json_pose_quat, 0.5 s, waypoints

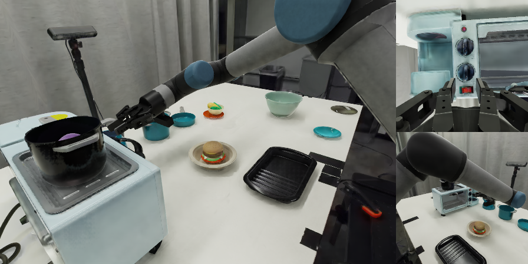R 797 138 162, 16 96 -24, -98 18 4, 32. Camera 286 491 442, 49 -74 -46, -84 -55 -3
{"arm": {"position": [0.797, 0.138, 0.162], "rotation": [0.463, -0.496, 0.612, 0.406], "gripper": 0.032}}

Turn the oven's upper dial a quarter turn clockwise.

{"arm": {"position": [0.804, 0.183, 0.151], "rotation": [0.455, -0.488, 0.618, 0.416]}}
